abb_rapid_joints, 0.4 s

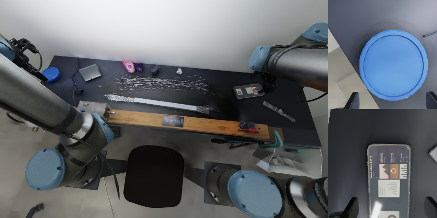R joints -95 -104 -118 -48 92 69, 479 -481 65, 0 0 -100, -97 -26 0, 87. L joints -36 -111 -112 -47 92 83, 420 667 46, 0 0 -100, -48 -88 0, 87. Camera 49 -38 671, 38 3 -93, 10 -99 1
T_ROB_R: MoveAbsJ [-95.5,-103.9,-118.2,-47.5,91.6,69.3], vmax, fine, tool0;
T_ROB_R: g_MoveTo 87.4;
T_ROB_L: MoveAbsJ [-35.9,-110.9,-111.9,-46.7,91.6,82.8], vmax, fine, tool0;
T_ROB_L: g_MoveTo 87.1;

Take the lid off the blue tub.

T_ROB_R: g_MoveTo 87.6;
T_ROB_L: MoveAbsJ [-35.9,-112.4,-112.9,-44.3,91.6,82.8], vmax, fine, tool0;
T_ROB_L: g_MoveTo 87.6;
